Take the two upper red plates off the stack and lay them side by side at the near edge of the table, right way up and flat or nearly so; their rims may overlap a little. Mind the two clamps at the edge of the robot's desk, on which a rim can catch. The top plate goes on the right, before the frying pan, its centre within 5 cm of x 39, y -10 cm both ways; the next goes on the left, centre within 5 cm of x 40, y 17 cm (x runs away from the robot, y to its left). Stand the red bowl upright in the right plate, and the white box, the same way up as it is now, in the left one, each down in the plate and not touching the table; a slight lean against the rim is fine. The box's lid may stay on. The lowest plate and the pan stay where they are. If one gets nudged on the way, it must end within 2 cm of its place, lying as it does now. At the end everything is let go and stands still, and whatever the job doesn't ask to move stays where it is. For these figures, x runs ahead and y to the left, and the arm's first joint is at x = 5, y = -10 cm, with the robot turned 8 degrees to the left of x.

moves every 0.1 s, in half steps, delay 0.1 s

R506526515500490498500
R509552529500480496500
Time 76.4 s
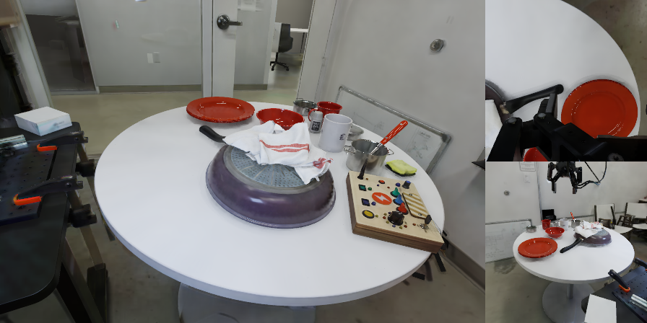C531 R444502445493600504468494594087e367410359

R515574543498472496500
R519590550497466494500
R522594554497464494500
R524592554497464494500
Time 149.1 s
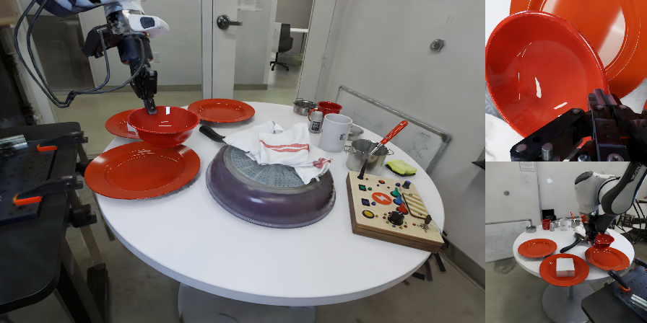C531 R448564402525591468438540567003e385413368

R442514446501516492496
R455534456501512494496
R473546473503508494496
R488552485504504496496
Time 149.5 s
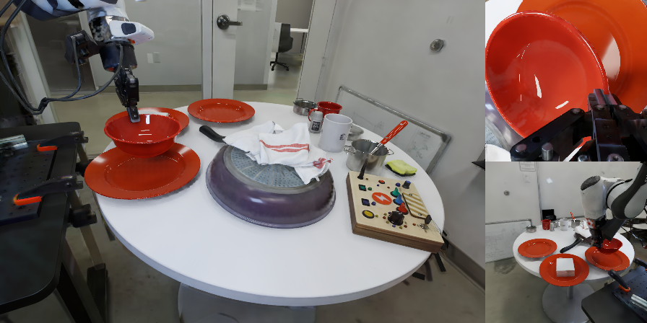C531 R440567395524591465443542570003e384412366

R497552492504502496496
R502550496
R508544501
R513538505506502497496
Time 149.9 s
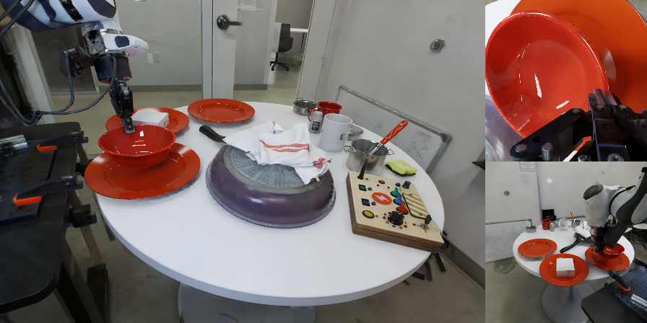C531 R437574393525590465443543570003e388414371

R515532504506502497496
R515528504506502497496
R512526503
R512524503
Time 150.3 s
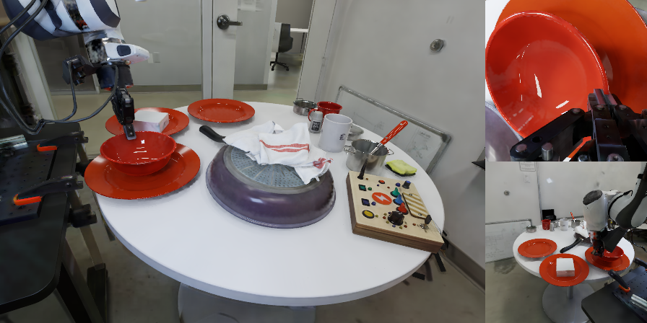C531 R438578394524590465444543571003e391416375

R510524503
R510520503
R510514503
R510510503
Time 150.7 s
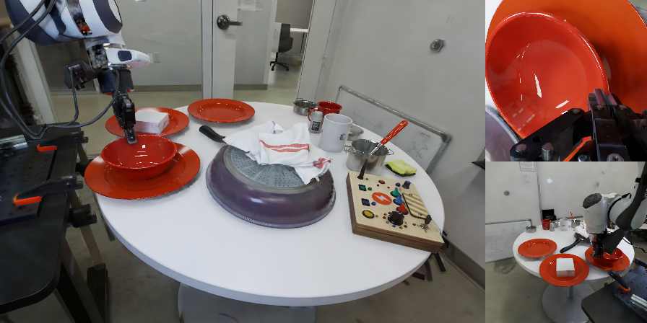C531 R438581394524590465444543571003e393418378

R510506503504502496540
R510504503504502496540
R510502503504500498540
R506504503504500498535
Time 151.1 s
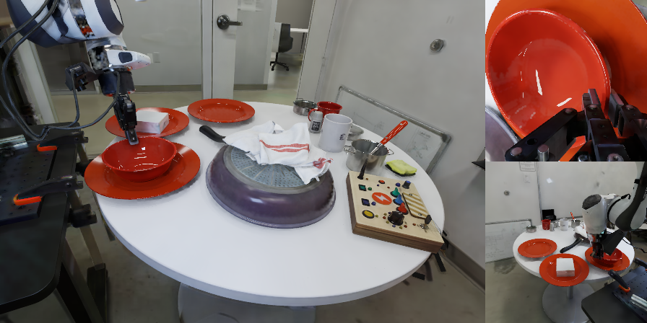C531 R438581394525590465444543571018e394418378

R504504502504500500527
R500504500502500500519
R498502500500500500510
hold
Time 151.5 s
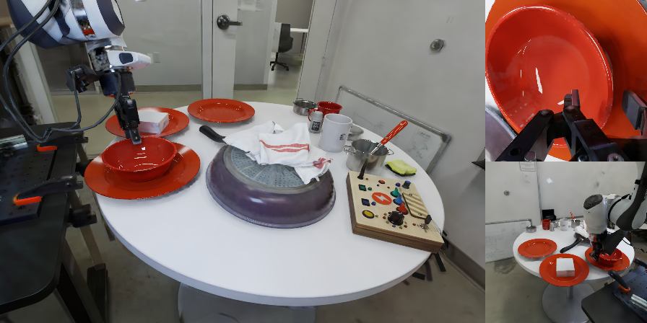C531 R439581394525591467445542572049e394419379

hold
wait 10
R493470509
R484442520
R480408524500500500509
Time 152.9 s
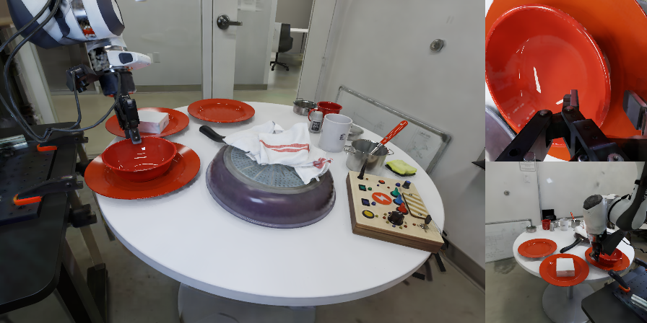C531 R439581395525591467445542572050e393418378

R478380520498498500509
R475358509498498500521
R472344501498498502514
R469340495500498502527
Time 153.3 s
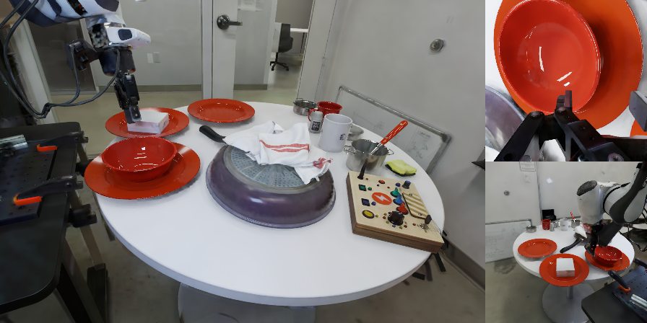C531 R438568401526590466446543573065e384413368

R467338493500496502518
R469384489500496504515
R472428485500496504509
R476470480501498506500
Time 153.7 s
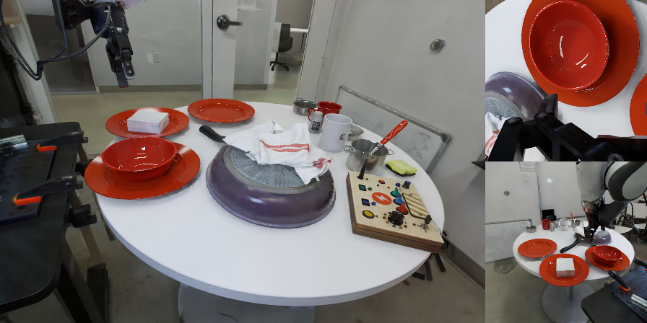C531 R437547403528590467447543573087e370410351

R480492480499498506500
R482500482497498508500
R484498486497498506500
R489496489
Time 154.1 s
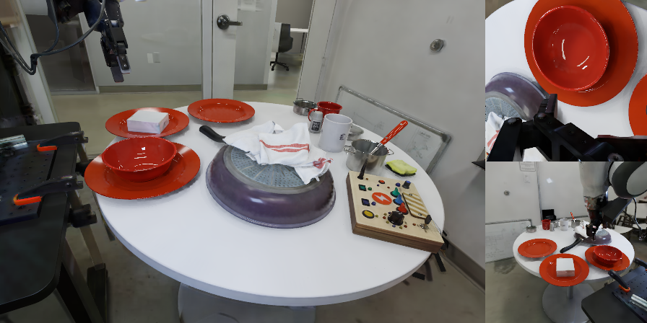C531 R435546402527590467446543572088e367410347

R493494493
R498494496
R500496498
hold
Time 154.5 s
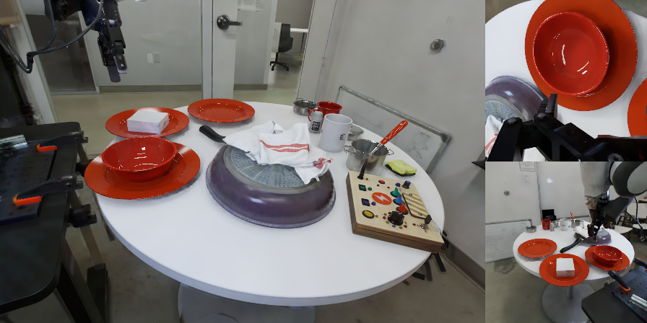C531 R434545401526591467445542572088e366410346

hold
hold
hold
hold
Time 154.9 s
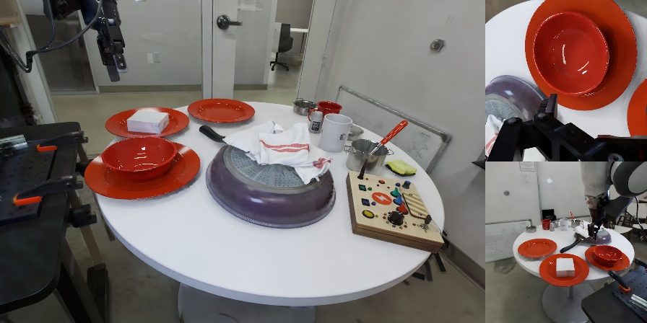C531 R434545401526591467444542572088e366410345

hold
hold
hold
hold
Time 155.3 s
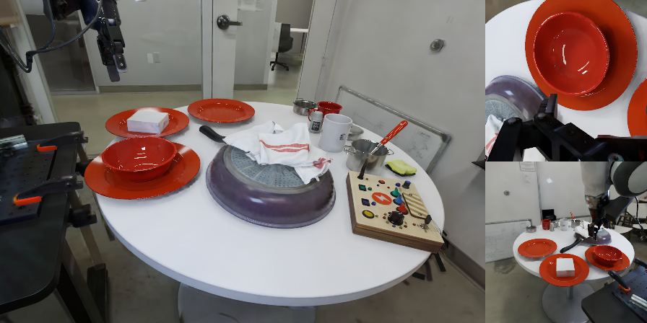C531 R434545401526591467445542572088e366410345

hold
hold
hold
hold
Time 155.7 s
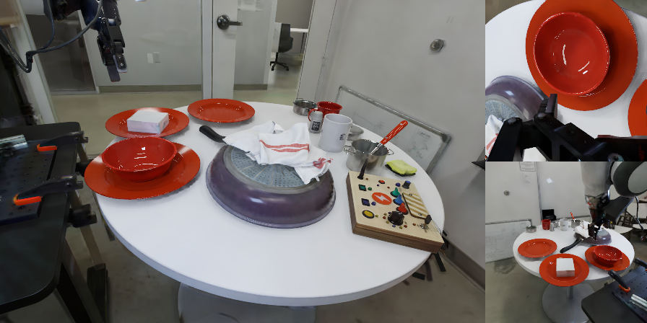C531 R434545401526591467445542572088e366410345

hold
hold
hold
hold
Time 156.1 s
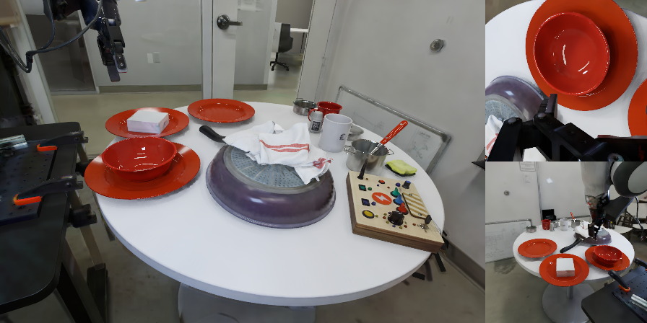C531 R434545401526591467445542572088e366410345

done
